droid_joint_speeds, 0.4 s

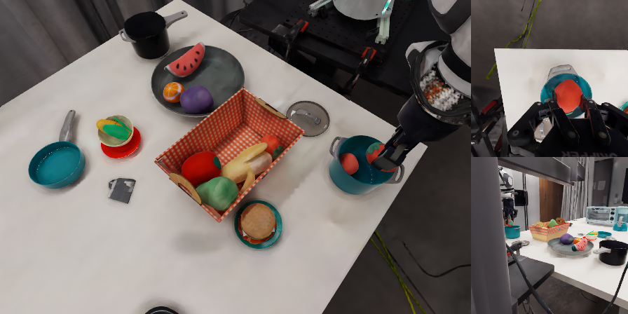R joints 19 19 6 -133 -3 152 125, 467 228 111, -1 1 -100, 99 -12 -1, 43. Camera 811 119 550, -37 -26 -89, -56 83 0

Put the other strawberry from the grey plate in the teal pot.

[0.04, 0.16, -0.03, 0.05, -0.02, 0.12, 0.03, 0.97]
